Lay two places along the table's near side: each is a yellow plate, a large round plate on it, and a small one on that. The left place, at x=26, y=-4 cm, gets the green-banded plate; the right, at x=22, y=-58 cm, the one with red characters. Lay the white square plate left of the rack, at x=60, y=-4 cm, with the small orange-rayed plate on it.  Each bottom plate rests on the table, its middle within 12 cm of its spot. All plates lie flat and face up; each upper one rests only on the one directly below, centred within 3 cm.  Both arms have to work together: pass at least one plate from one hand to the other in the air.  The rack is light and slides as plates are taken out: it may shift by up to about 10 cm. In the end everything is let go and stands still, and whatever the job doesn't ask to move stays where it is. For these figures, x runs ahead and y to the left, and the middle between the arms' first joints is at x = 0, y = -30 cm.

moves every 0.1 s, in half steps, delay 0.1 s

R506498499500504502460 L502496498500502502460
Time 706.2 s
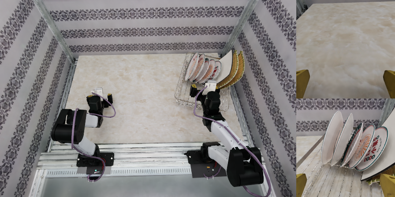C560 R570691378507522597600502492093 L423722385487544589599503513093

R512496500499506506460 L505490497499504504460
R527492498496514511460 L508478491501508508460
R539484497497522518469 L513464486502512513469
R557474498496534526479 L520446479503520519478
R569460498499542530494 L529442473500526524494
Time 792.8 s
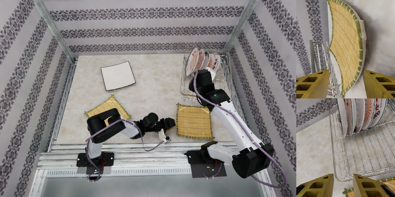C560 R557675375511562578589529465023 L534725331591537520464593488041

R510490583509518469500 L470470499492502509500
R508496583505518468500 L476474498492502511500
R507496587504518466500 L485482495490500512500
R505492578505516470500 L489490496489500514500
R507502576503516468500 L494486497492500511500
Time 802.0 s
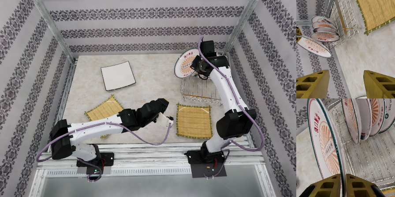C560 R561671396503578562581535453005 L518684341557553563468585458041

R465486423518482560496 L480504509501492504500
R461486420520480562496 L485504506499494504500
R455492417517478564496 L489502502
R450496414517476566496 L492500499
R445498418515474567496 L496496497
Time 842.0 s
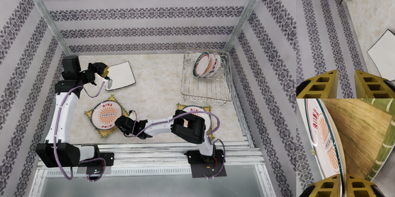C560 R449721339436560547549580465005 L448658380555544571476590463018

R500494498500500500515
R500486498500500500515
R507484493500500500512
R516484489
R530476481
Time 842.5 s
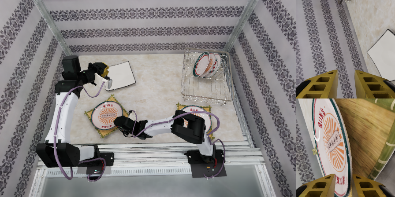C560 R449721339435559548548580466018 L448658380555544571476590463018

R543466473
R550448470
R552438470
R564446485499502494500
R576462495498504486500
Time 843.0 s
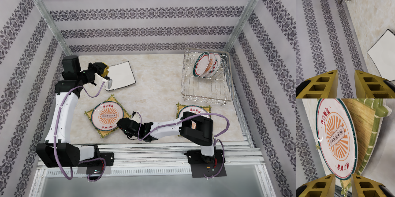C560 R455715334434557548547582467018 L448658380555544571476590463018

R602470518498506473500
R628472534498506465500
R649472556497508457500
R659474568499506449500
R661484564497504445500
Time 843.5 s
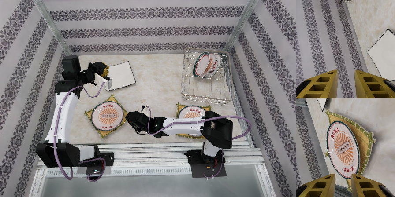C560 R470703341440559554548580465018 L448658380555544571476590463018

R659490558496500440500
R653484553494496442500
R647470554493496446500
R647464554493494448500
R646464549492494450500
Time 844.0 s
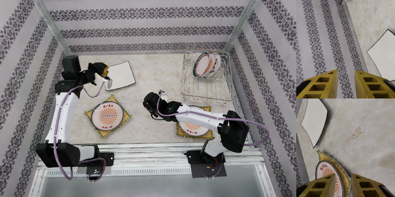C560 R496698360464570561563567461018 L448658380555544571476590463018

R648468546490494450500
R647468542488494451500
R645468541488494451500
R643468541488492453500
R643474539488492453500
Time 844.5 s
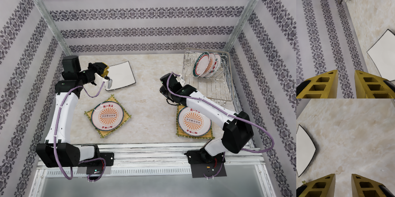C560 R521690377486575565574551457019 L448658380555544571476590463018

R643482541486494453500
R641490542484496453500
R638496546484496453500
R640498548484498453500
R639496550484498453500
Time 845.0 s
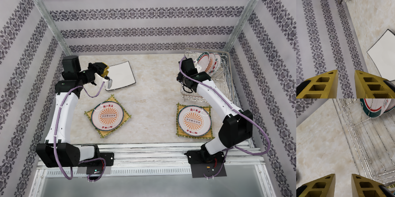C560 R547685393507575566581535453019 L448658380555544571476590463018

R637498554485498455500
R634502558485498457500
R620508555486498461500
R608508559490498466500
R581514550492496474500
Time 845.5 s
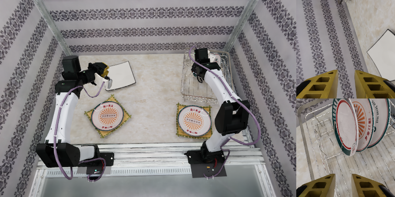C560 R570686406526573564584516448019 L448658380555544571476590463018

R562520543493494483500
R542522529492494488500
R528520523493494493500
R518510511493494495500
R513500504494496497500
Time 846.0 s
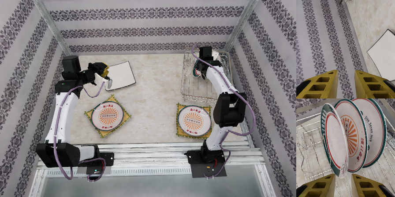C560 R581692416534570563585506448019 L448658380555544571476590463018

R511496498494496499500
R511498496494498499500
R511500494492498499500
R512500492492498499500
R508504491490498500500
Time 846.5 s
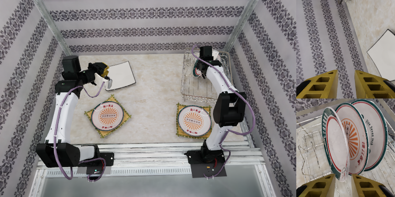C560 R581691417534569564585506448019 L448658380555544571476590463018

R504510489490498500500
R498514487490498500500
R496514489492496501500
R495510493
R496506497
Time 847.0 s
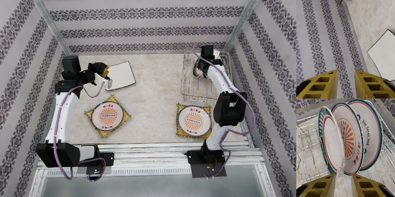C560 R583691416534571562586503449019 L448658380555544571476590463018

R496504499
hold
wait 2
R500508510
R501514518
R506520525
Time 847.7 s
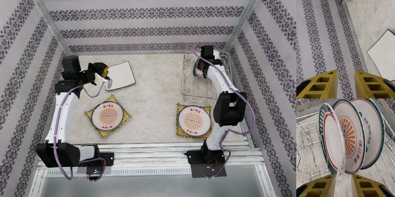C560 R582693416533572561586503449019 L448658380555544571476590463018

R509514530
R509498528508500501500
R509490530512500502500
R507486530514500502500
R507488532512500500500
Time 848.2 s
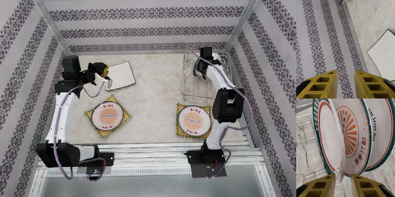C560 R584699418533575558586501449019 L448658380555544571476590463018

R507490532512500500500
R505490529510500500500
R506488525510500500500
R506484523510500500500
R504482523512500500500
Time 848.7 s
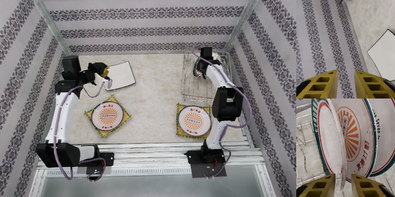C560 R584701419533575558586502449019 L448658380555544571476590463018

R504482523512500500500
R503482521510500500500
R503482519510500500500
R503484517510502500500
R503482517510502500500
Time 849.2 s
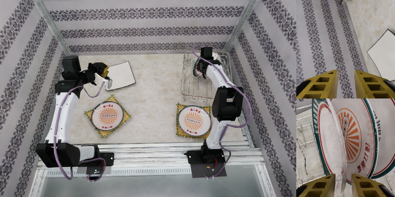C560 R585701420532574559586502449019 L448658380555544571476590463018

R504484515508502499500
R504488511506502499482
R505492505504500499482
R502498500502500500494
hold
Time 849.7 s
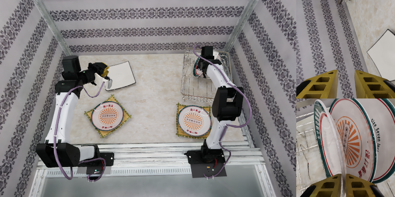C560 R585699422533572561586504449003 L448658380555544571476590463018

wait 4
R502484502
R502470502504500501498
R503448505
R505424505506502499498
R506400503506500499498
R504392501
R499388494
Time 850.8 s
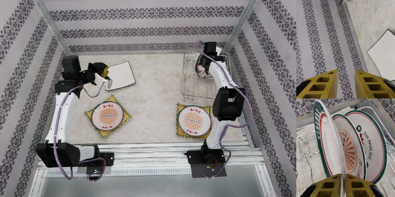C560 R588690423534570562585505448003 L448658380555544571476590463018

R495388491
R492408488
R491430484491496503498
R480458472487496504498
R469472466485496507498
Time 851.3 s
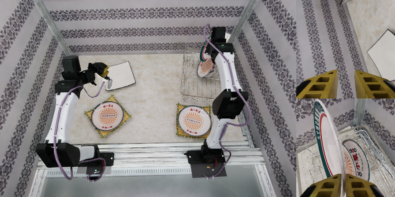C560 R589667425534565567585509448003 L448658380555544571476590463018

R445474452485494514498
R422464444489494518498
R386464430491492527498
R366462418494492534498
R356466406496492538498
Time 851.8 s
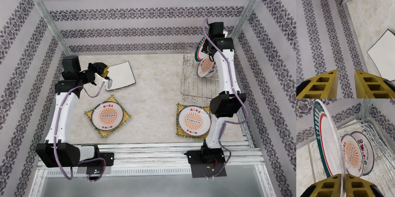C560 R578662420526571565587512452003 L448658380555544571476590463018

R358454394499494540498
R363454387501498541498
R367468388501498541498
R368492392497500540498
R369506398495500540498
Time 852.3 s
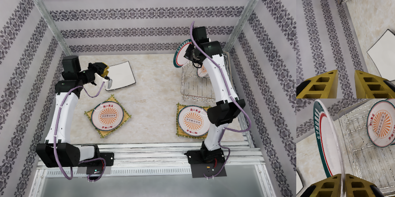C560 R550659405505576564587528459003 L448658380555544571476590463018

R371508411499500540498
R373508415503500541498
R376510418503502541498
R377508422505502541498
R377512426505502541498
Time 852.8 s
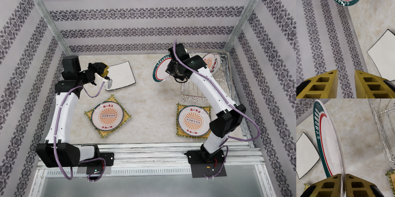C560 R524669388488580559583540462003 L448658380555544571476590463018

R379518426503502541498
R381520427501502541498
R380518429501502541498
R380516431501502543498
R380514431501502543498
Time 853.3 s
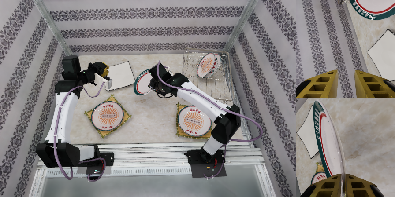C560 R500681373472579555577552464003 L448658380555544571476590463018

R378514430501502543498
R376516432499502542498
R373526434497500540498
R373538438496502538498
R373550438494502534498
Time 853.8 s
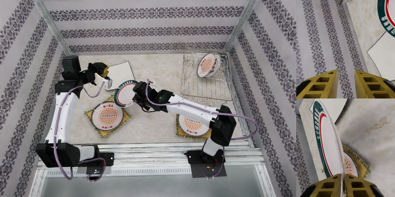C560 R477688358454572551567567467003 L448658380555544571476590463018

R373550436494502534498
R380546441496502534498
R389542448496504534498
R413540463499506528498
R433540474500508524498
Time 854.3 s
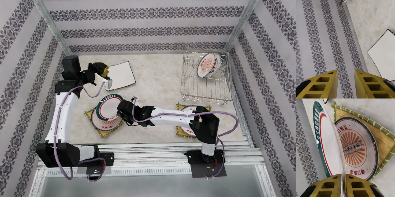C560 R456700346441567545559574467003 L448658380555544571476590463018

R462534487501508518498
R480528497502508513498
R489512502503508509498
R492500501503508509498
R494494499503506507498
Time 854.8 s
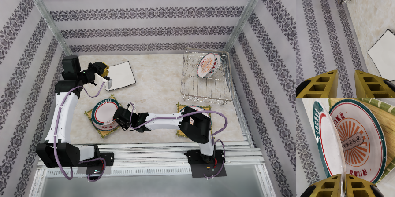C560 R449709342436563544553578465003 L448658380555544571476590463018

R498496500501506504498
hold
hold
hold
R501500496
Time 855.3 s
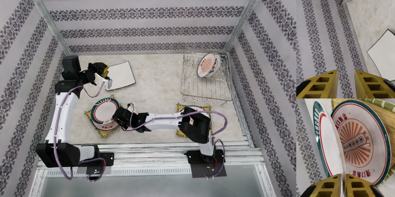C560 R448709343436561546550579465003 L448658380555544571476590463018

hold
hold
hold
hold
hold
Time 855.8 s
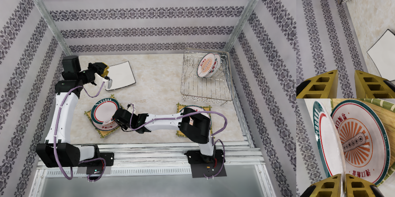C560 R448709342436561547550579464003 L448658380555544571476590463018

R499508496
R496516489
R496528489
R494534489
R495534493
R496528497
R496520499
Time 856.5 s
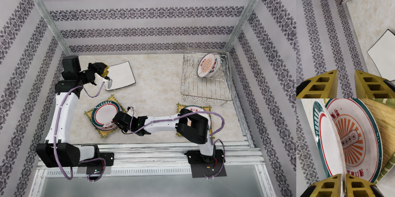C560 R448714340436562546551579464003 L448658380555544571476590463018

R496518501
R496516501
R498520500
R498522500
R498518500
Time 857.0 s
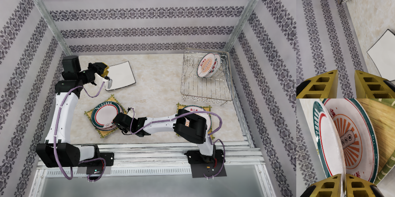C560 R448716340436561547550579465003 L448658380555544571476590463018

R498514500
R498508500
R498504500
R498506500
R500506500
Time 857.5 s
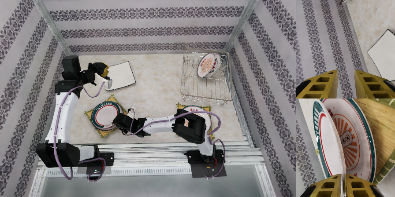C560 R447718340436561547550579465003 L448658380555544571476590463018

R500506500
R500504500
hold
hold
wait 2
R500492500500500500516
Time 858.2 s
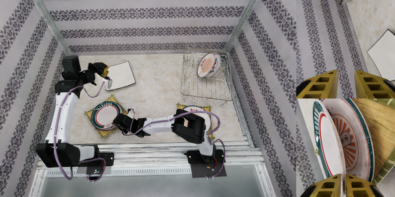C560 R447719340436561547550579465003 L448658380555544571476590463018

R500484500500500500516
R507480495500500500513
R514478490
R528470480
R539462474
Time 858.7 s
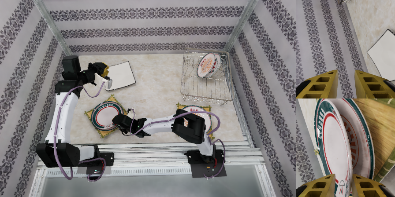C560 R448719340437561547550579465019 L448658380555544571476590463018

R548446470
R550434470
R564440481500502498500
R577452489500502490500
R604462510499504480500
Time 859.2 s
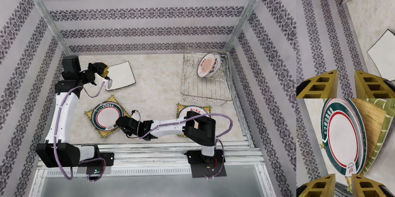C560 R455711335434559547548581466019 L448658380555544571476590463018

R625466526499506471500
R644466545500508464500
R656470559501508458500
R662480560502504452500
R665490555499502449500
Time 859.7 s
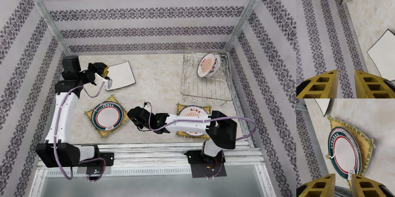C560 R473699344443562554550578464019 L448658380555544571476590463018

R664496549497500447500
R661496544495498446500
R655488543492496450500
R649478544494494452500
R645466543493494456500
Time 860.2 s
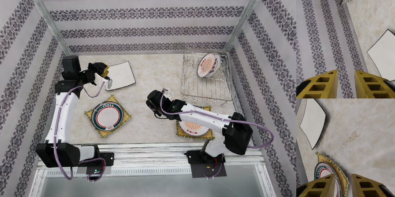C560 R500696360466572560564565459019 L448658380555544571476590463018

R641462541495492459500
R640462538493492460500
R640464536493492460500
R638464536493492460500
R636466536492492462500
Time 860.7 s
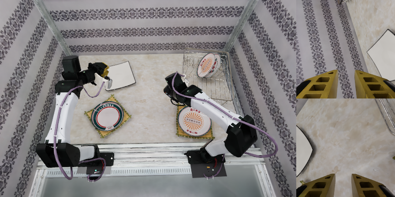C560 R526690376486576563574551455019 L448658380555544571476590463018

R634472535490492462500
R632478537488492461500
R627488540486492461500
R627494542486492461500
R626496546486494461500
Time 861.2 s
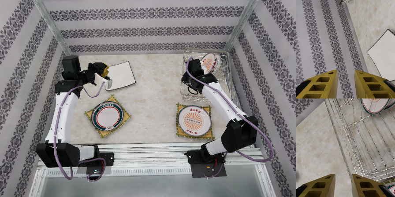C560 R553684389505575566580536452019 L448658380555544571476590463018

R627494550488496461500
R624496556490496462500
R626498560492498462500
R613502562494498466500
R599504562497498471500
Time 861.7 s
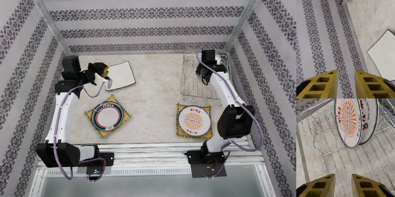C560 R577686403523575562583518448019 L448658380555544571476590463018

R572512551497496479500
R553516544498494486500
R537514533498494489500
R528510527499494494500
R518500515499496496500
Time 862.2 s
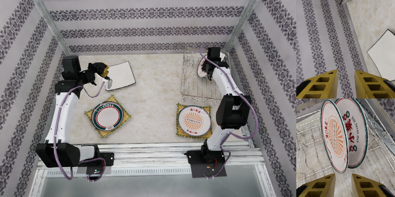C560 R588692413531573562585509447019 L448658380555544571476590463018

R513494508
R510490502
R510490500
R509492497
R509494497
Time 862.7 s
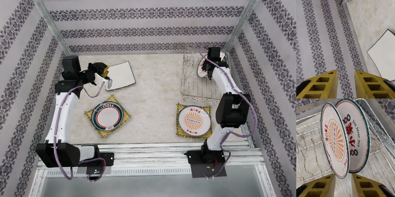C560 R589692415531571563585508448019 L448658380555544571476590463018

R509496495
R505506493494498501500
R502510490492498501500
R495512491494498501500
R495508495
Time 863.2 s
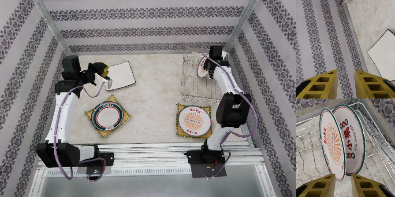C560 R591691415532571562585507448019 L448658380555544571476590463018

R494502497
R494502499
R496502499
R496500499
hold
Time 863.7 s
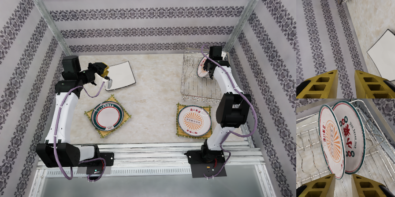C560 R591692414532572562585506449019 L448658380555544571476590463018

R501508508500498502500
R506516515
R510524522
R514524527
R514510527506500501500
